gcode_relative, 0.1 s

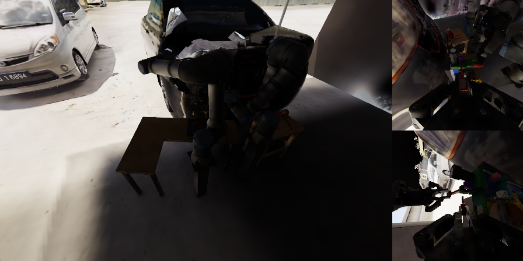R 355 149 844, 75 53 -41, -17 -43 -88, 13. L 446 194 870, -26 -66 -71, -92 38 -2, 23. Camera -509 482 1448, 66 -24 -71, -35 -94 0

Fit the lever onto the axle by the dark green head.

T1 G91 G1 X0.0 Y0.0 Z0.0 A0.0 B0.0 C0.0 S0.0
T2 G91 G1 X-0.5 Y-1.2 Z-0.3 A0.0 B0.0 C0.0 S0.4
